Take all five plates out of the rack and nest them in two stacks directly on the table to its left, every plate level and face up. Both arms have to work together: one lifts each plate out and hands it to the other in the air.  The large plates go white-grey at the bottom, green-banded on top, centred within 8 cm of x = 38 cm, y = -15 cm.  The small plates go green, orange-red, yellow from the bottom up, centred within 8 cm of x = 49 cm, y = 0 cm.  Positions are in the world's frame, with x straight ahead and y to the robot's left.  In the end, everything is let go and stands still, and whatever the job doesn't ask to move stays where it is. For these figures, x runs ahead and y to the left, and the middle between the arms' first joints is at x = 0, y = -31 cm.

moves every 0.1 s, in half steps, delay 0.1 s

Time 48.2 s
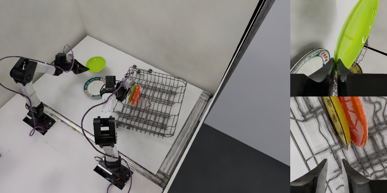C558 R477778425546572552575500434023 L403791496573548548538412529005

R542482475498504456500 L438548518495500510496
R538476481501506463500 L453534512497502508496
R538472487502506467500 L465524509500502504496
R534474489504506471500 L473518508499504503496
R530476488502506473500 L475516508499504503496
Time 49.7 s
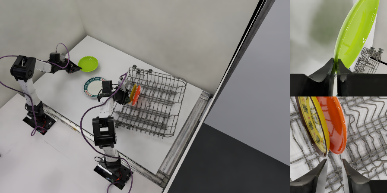C558 R482779421564559549573476436023 L388800504565554553546416529005

R516480492504506488500 L498506490494504496496
R514482492503504490500 L498506490494504496496
R509484495504502494500 L499506492495502498496
R506488498 L500504494
R502494499 L500502496
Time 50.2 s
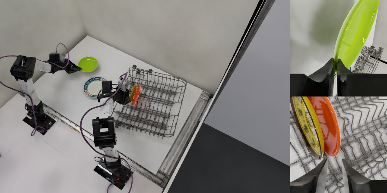C558 R484777420567555549570473434023 L387801504566555552545416530005

L500502496
R500504500
R498504501
R498504501
R500504500
R500504500
R498504501
R498504501
R500504500
R500504500
R498504501
R498504501
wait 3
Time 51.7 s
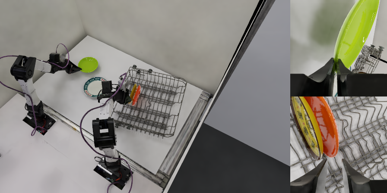C558 R485776420568555549570474434023 L387801503566555551545416531005

hold
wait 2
R510510505496504500500 L499504503
R521516509496506500500 L497510503498500501496
R533524517493510498500 L495520504496498500496
R541526523493514498500 L493530505494498500496
